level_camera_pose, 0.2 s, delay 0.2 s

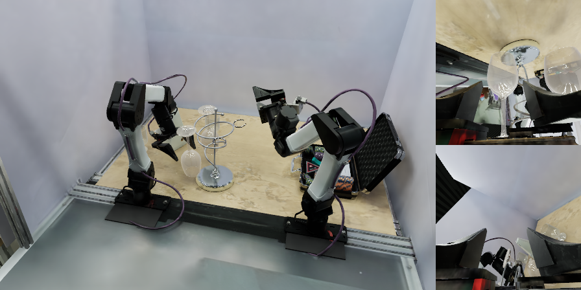R 153 546 1152, -14 -36 92, 25 89 38, 88. L -132 736 1065, 37 90 -23, 68 -9 72, 87. Camera 859, 0 55 83, 100 0 0
R538636538486464592525589538088 L467684516537590477568491572087

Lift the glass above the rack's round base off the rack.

R538637538486464592525589538088 L472689514538590479566489574087
